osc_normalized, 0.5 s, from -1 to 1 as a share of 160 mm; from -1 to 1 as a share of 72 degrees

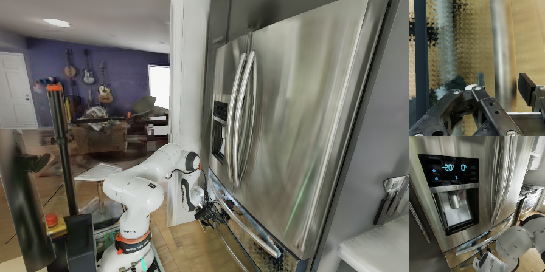R 588 188 -351, 44 -56 -70, -73 23 -64, 45. Camera -109 -624 600, 54 80 -26, 84 -54 7

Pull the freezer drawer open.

[-0.002, -0.005, 0.005, 0.000, 0.000, 0.000, -0.01]
